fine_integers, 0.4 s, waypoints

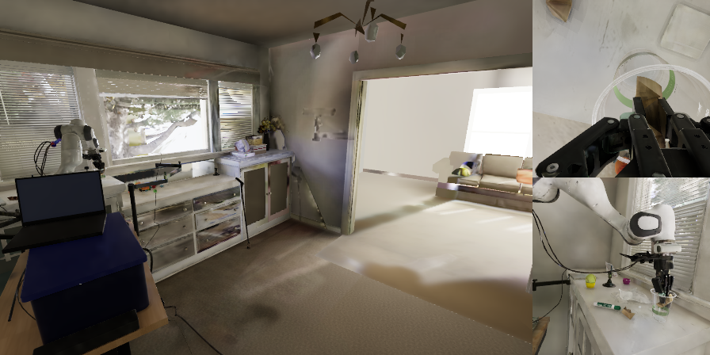R 619 -183 84, 8 -15 -99, 88 48 0, 18. Camera -2048 -81 601, 79 -56 -25, -58 -82 0
61929,-18254,8396,15206,25769,-1271,1816

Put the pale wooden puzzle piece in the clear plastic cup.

61930,-18229,8379,15202,25761,-1302,3316
